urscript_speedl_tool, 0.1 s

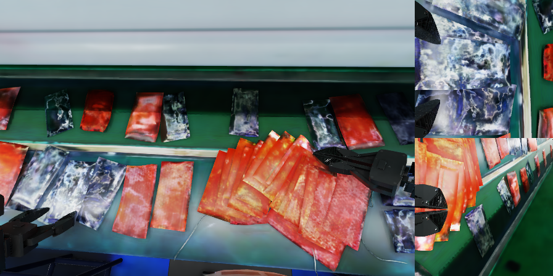R 264 509 155, -69 55 47, 56 0 83, 0. L -482 609 23, 5 87 50, 99 1 -11, 87. Camera 645, -6 92 38, 100 6 0

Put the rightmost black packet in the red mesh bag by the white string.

speedl(in_tool([0.000, 0.000, 0.000, 0.00, 0.00, 0.00]), a=5) # right
rq_move(255) # right
speedl(in_tool([-0.005, -0.025, 0.014, 0.00, 0.00, 0.00]), a=5) # left
rq_move(14) # left
